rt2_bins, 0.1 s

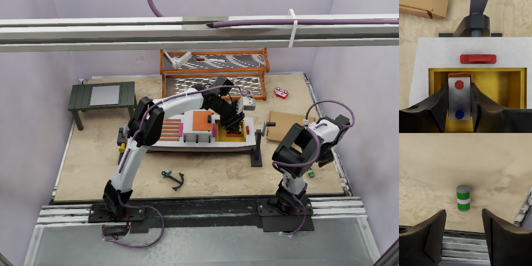R 156 -438 61, 33 5 -94, 15 -99 0, 53. L 295 -154 129, -4 -73 -69, -100 5 1, 28. Camera -638 29 1172, 66 -2 -75, -4 -100 0

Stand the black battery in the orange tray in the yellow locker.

0 128 128 128 128 128 128 103 128 128 128 128 128 128 255
